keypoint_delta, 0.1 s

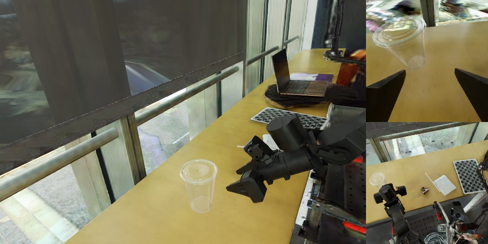R 107 395 472, -77 54 34, 48 14 87, 85. Camera 473, -4 41 91, 100 9 0

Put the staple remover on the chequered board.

R519478532520532540585556490
